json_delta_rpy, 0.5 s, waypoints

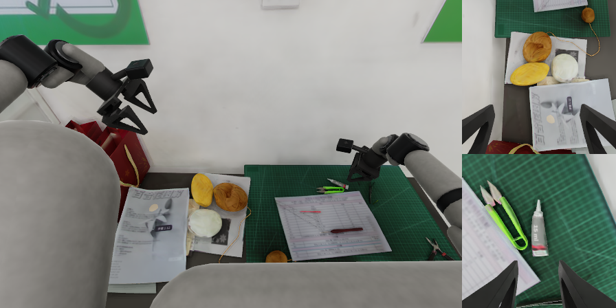R 548 -340 74, 15 24 -96, 86 -51 1, 37. L 503 262 352, -2 -57 -82, -100 3 0, 79. Base. Camera 62 58 678, 70 1 -71, 0 -100 -2

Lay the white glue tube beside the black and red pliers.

{"right": {"position": {"x": 6.1, "y": 3.9, "z": 1.9}, "rotation": {"roll": -0.4, "pitch": 0.2, "yaw": 1.3}, "grip": 0.43}, "left": {"position": {"x": 0.1, "y": 0.0, "z": -0.2}, "grip": 0.87}}
